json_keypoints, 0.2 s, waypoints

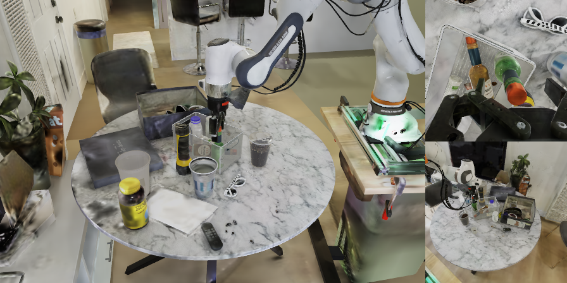R 636 124 153, -1 0 -100, 24 97 0, 88. Camera 631 1159 797, 2 -84 -54, -100 -2 0
{"arm": {"points": [636.4, 123.2, 273.2, 622.7, 71.2, 153.1, 648.7, 176.0, 153.3]}}

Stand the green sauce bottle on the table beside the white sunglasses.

{"arm": {"points": [633.5, 121.3, 273.7, 620.7, 68.9, 153.6, 646.8, 173.7, 153.7]}}
